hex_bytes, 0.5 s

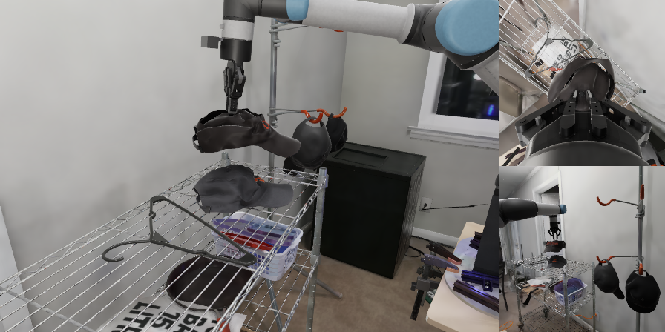R -44 144 859, -9 100 -1, -28 -2 96, 19. Camera 406, 0 34 94, 100 0 0

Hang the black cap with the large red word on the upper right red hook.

7FF8078128057F7800FEA
